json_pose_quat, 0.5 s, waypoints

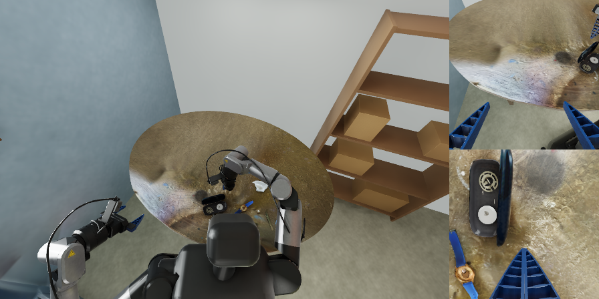R 433 -11 69, -8 20 -98, 92 38 1, 0. L 242 405 213, 73 -33 -60, -40 -92 2, 101. Camera -84 -2 1039, 64 -1 -77, -2 -100 0
{"right": {"position": [0.433, -0.011, 0.069], "rotation": [0.089, -0.552, -0.827, -0.064], "gripper": 0.000}, "left": {"position": [0.242, 0.405, 0.213], "rotation": [0.101, 0.875, -0.179, 0.437], "gripper": 0.101}}

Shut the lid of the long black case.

{"right": {"position": [0.401, 0.056, 0.065], "rotation": [0.104, -0.595, -0.794, -0.075]}}
